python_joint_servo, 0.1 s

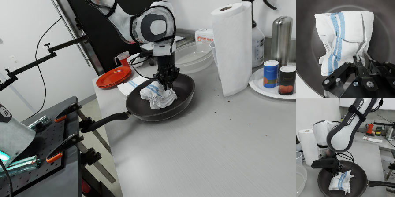R joints -5 57 13 -96 -19 136 100, 575 80 42, -25 -3 -97, 96 14 -25, 14. Camera 347 -533 429, 17 84 -52, 86 -38 -34
arm.servo_j([-0.095, 1.003, 0.230, -1.668, -0.336, 2.369, 1.750])
arm.gripper.move(0.014)

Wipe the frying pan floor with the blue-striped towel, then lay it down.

arm.servo_j([-0.130, 0.970, 0.221, -1.709, -0.353, 2.375, 1.710])
arm.gripper.move(0.000)
